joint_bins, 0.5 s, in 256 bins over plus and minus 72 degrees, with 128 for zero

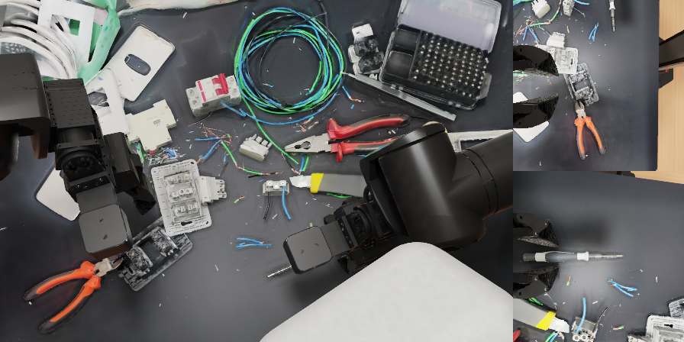R joints -61 -44 91 -138 -49 80 7, 224 -88 13, -1 18 -98, 100 8 0, 32. L joints -104 46 -121 -97 0 -42 -69, 348 185 132, -26 0 -97, 0 100 0, 29. Camera 161 61 1077, 19 -6 -98, -31 -95 0

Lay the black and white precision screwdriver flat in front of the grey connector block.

119 113 126 116 128 119 139 88 128 128 128 128 128 128 128 80
